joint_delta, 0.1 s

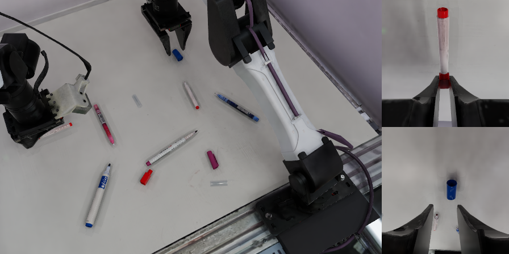R joints 7 152 146 -83 -1 4, 468 -239 48, 1 2 -100, 6 -100 -1, 34. L joints -28 123 93 -58 -1 63, 371 148 47, 5 -1 -100, -100 1 -5, 12. Camera -110 6 718, 45 -23 -86, -46 -89 0

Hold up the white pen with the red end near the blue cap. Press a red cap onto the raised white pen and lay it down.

R498508497503508503499 L513515480506509503488
